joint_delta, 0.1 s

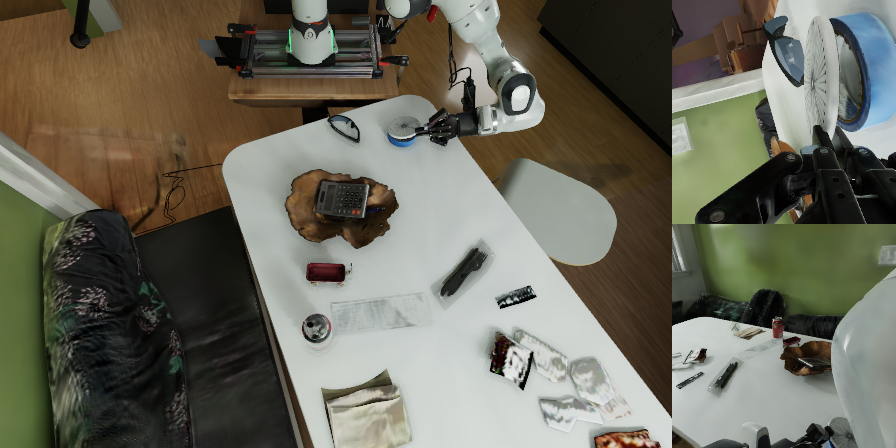R joints 57 75 5 -55 -37 61 80, 361 338 59, -2 -97 -25, 20 24 -95, 9. Camera 1101 66 878, -45 1 -89, 1 100 0

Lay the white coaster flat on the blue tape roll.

R503516499526496495491494
